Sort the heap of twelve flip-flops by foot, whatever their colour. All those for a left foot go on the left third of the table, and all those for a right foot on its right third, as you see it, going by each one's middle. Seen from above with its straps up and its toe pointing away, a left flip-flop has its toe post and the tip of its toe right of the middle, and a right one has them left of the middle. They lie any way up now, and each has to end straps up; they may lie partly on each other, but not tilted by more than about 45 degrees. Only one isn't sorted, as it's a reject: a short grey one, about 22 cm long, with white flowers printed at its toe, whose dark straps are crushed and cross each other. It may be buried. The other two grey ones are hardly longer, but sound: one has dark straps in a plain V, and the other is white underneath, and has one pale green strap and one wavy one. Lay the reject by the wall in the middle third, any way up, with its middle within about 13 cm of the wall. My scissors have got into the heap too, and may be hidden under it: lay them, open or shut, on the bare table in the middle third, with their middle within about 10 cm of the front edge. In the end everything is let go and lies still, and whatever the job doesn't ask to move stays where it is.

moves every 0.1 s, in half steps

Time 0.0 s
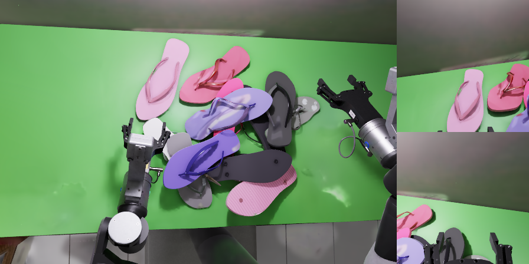C581 R604655292487561578599501515071e622643167 L496679268511556582599500486070e475630134

R500494493498486497500 L499488498
R498488484495472494500 L500474497
R509484483495468491500 L499468496
R509484483495466491500 L498468497
R512484483495468491500 L496468495498502501500
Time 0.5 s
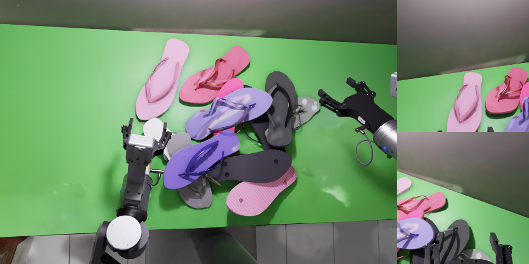C581 R603653287470566569591500540071e640637169 L496673267512556582599500486070e474628134

R512486483495468491500 L496466495498504501500
R511486484495468491500 L499468496495518506500
R511486484495468491500 L499470496490532510500
R509486485495468491500e580426522 L494466499491536512500
R511486484495468491500e574422524 L494464502493536513500
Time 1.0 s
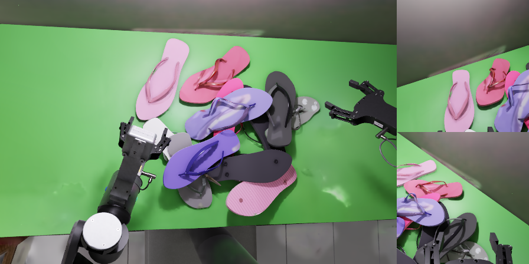C581 R603649282454571554575498566071e659622173 L497666265526563573593504463070e461624138

R511490481496466488500 L496466501491536515500
R509488483494468489500 L494466502493536513500
R507488482494468492500 L494466502491536512500
R506486485497468492500 L490468500490534513500
R508486484495468491500 L490468503491534515500
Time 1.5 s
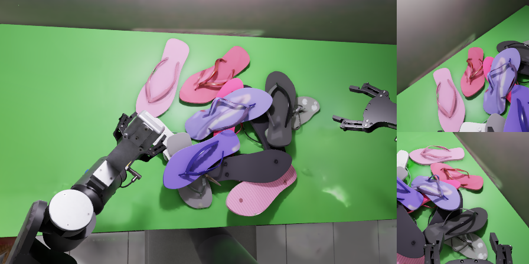C581 R603646276445576534550498586071e670607180 L497659263541573555575507434070e442613151

R508484484495468491500 L491468502491536515500
R509484488495468491500 L490468503490536513500
R506484488497468492500 L488468504491534512500
R504482489497468492500e508464537 L488470504493534513500
R505482486495468494500e505466539 L488472501490536513500
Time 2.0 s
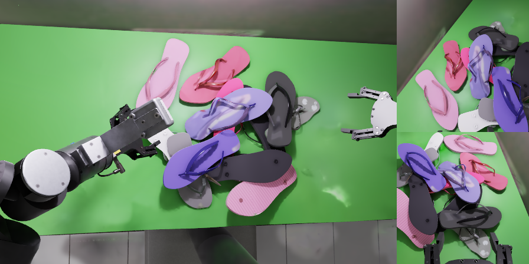C581 R603644270443581512521501598071e673598188 L496651262548582532549505413070e429597167

R508486497499482496500 L491482505495520509500
R505492506 L485486509496516508500
L488488501493522508500
Re508474504 L483484511496522508500
Re510468503 L492488509498512504500
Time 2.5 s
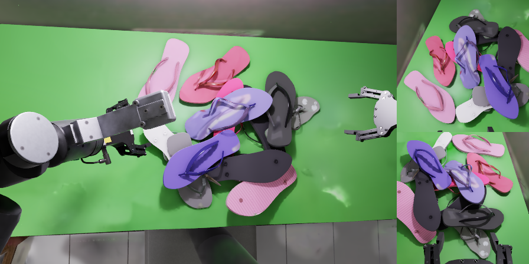C581 R604642270443582509516500599070e673595191 L493648263547587518532503405070e427590177

R507498502 L493490510498510504500
L491494505495516504500
L490490507495516504500e502496529
L489490509496516505500e500490530
Re505478504 L490494507498510504500
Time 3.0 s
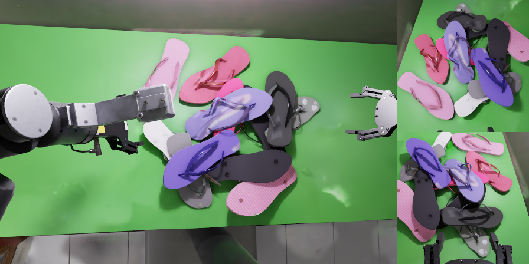C581 R604642270443582509516500599070e674593191 L491647263545589509519500402070e427591183

Re504480502 L498496507
R504498502
hold
hold
hold
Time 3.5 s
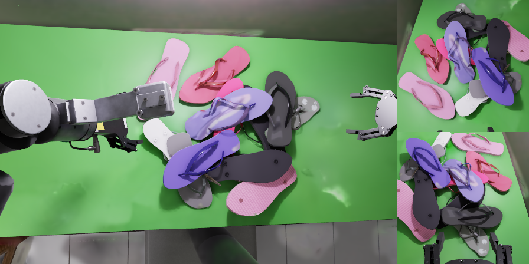C581 R604642270444582509516500599070e674591191 L491646264545589508519500402070e427591184

hold
hold
hold
hold
L527508499500494497461
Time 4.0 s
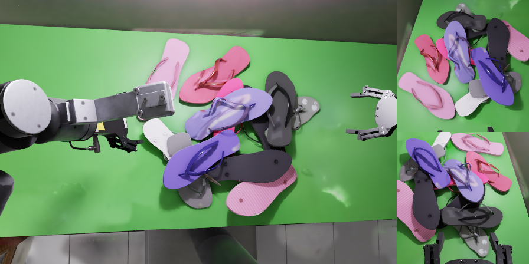C581 R604642270444582509517500599070e674591191 L491647264545589509520500402064e428592184

L556516500504488495461
L573520497502486493474
L572518495502486493493
L573518497502488493500e513530510
L572518495501486492500e515534513
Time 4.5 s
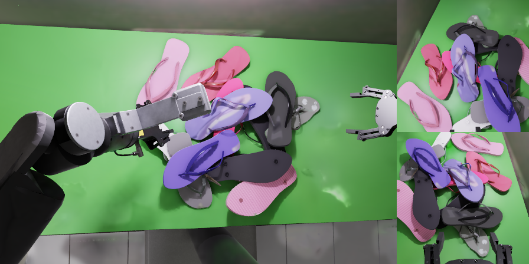C581 R604642270444582509517500599070e674591191 L508652265547586518534501406032e431600186

L570520496502486493500
L572522495502488493500
L574522494500488493500
L572522495500486493500
L573520497501486492500
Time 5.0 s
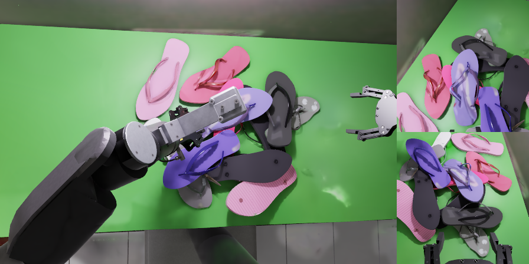C581 R604642270444582509517500599070e675591191 L525657265548584526547501412032e439613189

L572522495501486492500
L556518494500492500500
L542514493497496510500e497472558
L532508498498496514500e474426591
L518512504499496521500e482422597
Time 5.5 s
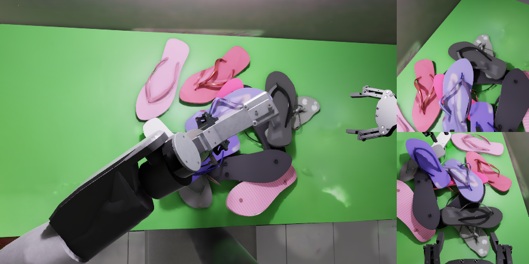C581 R604642270444582509517500599070e675591191 L537661264544585528553501415032e444616198

L516514508500496523500e502436594
L517510509501498522500
L523508507502498519500
L528508504499498516500
L527510502499498516500
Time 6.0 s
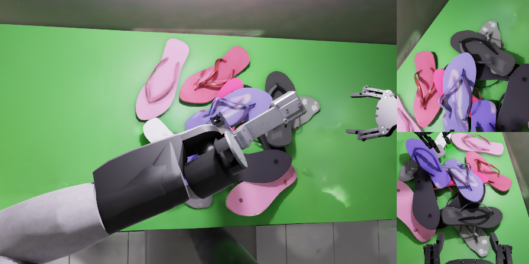C581 R604642270444582509517500599070e675591191 L542665264527592528555509417032e450607217

L524512504499496516500e546484556
L525514503498498517500e547480557
L523514507499498518500
L524514504499496516500
L522518503498496514500e548466549
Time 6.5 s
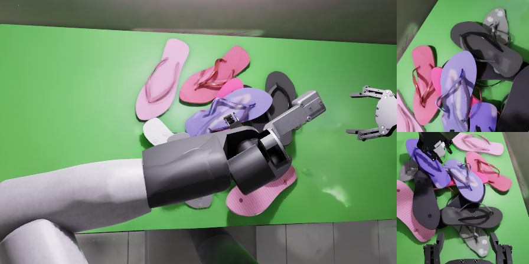C581 R604642270444582509517500599070e675591191 L548669264513596526556515419032e462603229

L518518504498498514500e547456547
L509514508501498514500
L509512505501498512500
L507506502e523466523
L507506502e514460522
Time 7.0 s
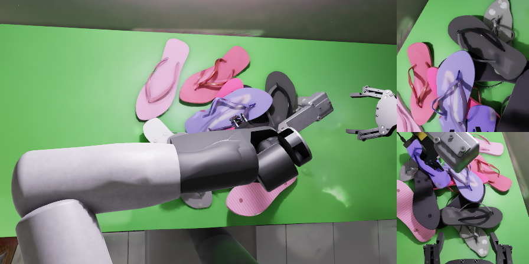C581 R604642270444582509517500599070e675591191 L551672265504597526556519419032e471596237

L503506508
L505510504500500503500
L508512501e519474515
L506508498e513474513
hold
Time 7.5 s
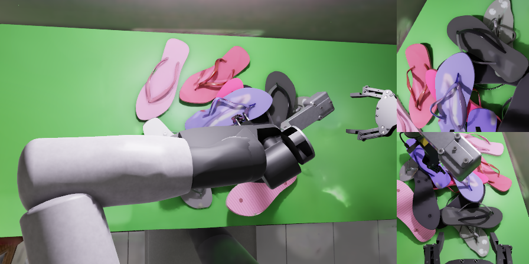C581 R604642270444582509517500599070e675591191 L553674265503597526556520419032e474591240

hold
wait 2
L499522506
L500546510
L499554506
L500548503e515504503
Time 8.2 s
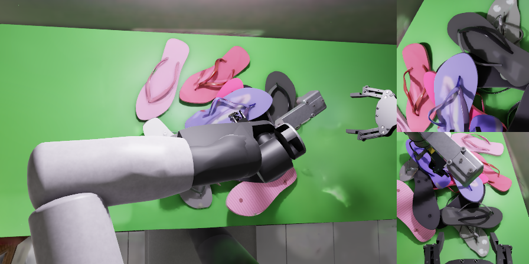C581 R604642270444582509517500599070e675591191 L553682267503597526556519419032e476594239

L501536504e513494507
L499522508
L500518507
L501520504
L498522501
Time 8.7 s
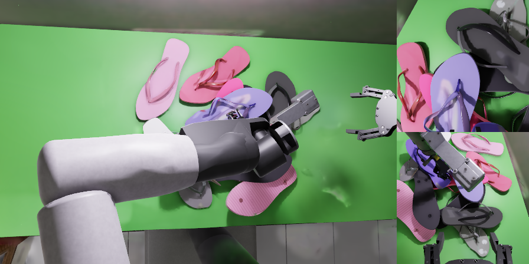C581 R604642270444582509517500599070e675591191 L553688269503597526556520419032e478594240

L501522502e508498504
L500514500500498500467e508494504
L498502501500500500467
L500500500500500500481
L500500500500500500491
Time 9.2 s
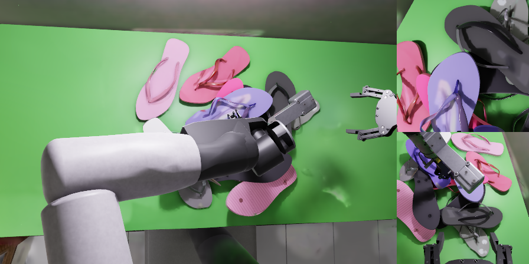C581 R604642270444582509517500599070e675591191 L553690269503597526556519420010e479594241

L500500500500500500491
L500500500500500500491
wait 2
L500486500
L500470500
L502442503
L502424506
L503414508
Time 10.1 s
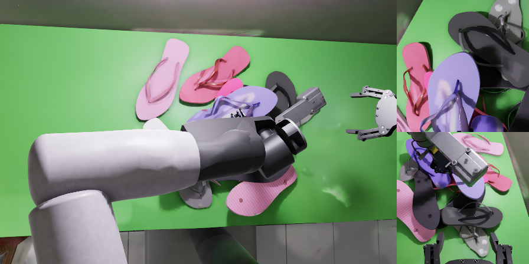C581 R604642270444582509517500599070e675591191 L553679268502597525556519420009e477589241

L503414508
L503448508
L503480508e500478503
Le501486502
hold
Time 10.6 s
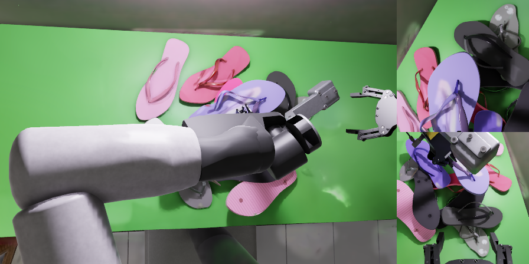C581 R604642270444582509517500599070e675591191 L553670270503597526556520420009e475582242

hold
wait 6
L471500512500506503491
L446500524499512506491
L427500533500510507491
L429500532499510506491e460464488
